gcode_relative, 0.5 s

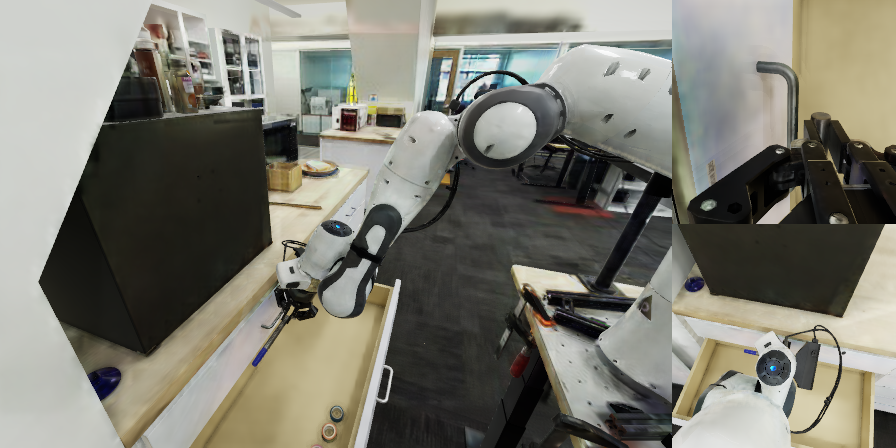R 722 -37 -125, 41 2 -91, -91 3 -40, 14. Camera 420 471 469, 27 -85 -45, -95 -32 3

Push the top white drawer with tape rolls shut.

G91 G1 X-16.6 Y0.4 Z-6.1 A-0.3 B-0.3 C0.4 S0.2
